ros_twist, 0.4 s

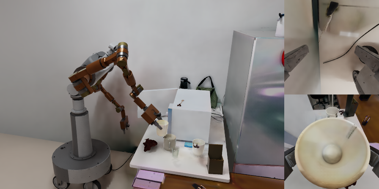R 814 -361 176, 74 -6 -67, -7 -100 1, 79. L 299 469 -369, 10 2 -99, 2 -100 -2, 84. Base. Camera 1028 -1876 954, -21 92 -34, 97 23 0

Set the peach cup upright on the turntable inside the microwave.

right_twist: {linear: {x: -0.172, y: 0.200, z: -0.007}, angular: {x: 0.02, y: -0.06, z: 0.24}}
right_gripper: {position: 0.074}
left_twist: {linear: {x: 0.000, y: 0.000, z: 0.000}, angular: {x: 0.00, y: 0.00, z: 0.00}}
left_gripper: {position: 0.084}
cmd_vel: {linear: {x: 0.000, y: 0.000}, angular: {z: -0.019}}
